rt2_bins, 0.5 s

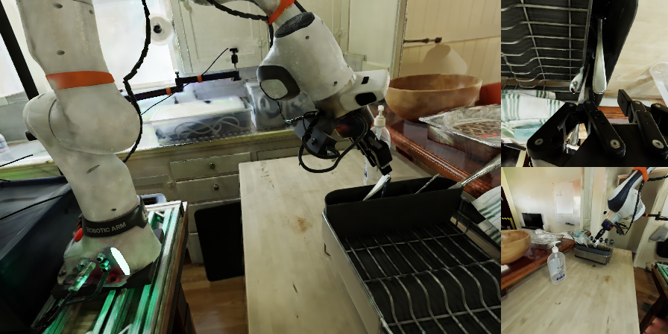R 584 -31 217, 52 4 -85, -5 100 1, 36. Camera 280 -550 503, 5 90 -43, 99 -10 -11

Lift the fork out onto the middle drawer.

0 133 128 112 128 128 129 146
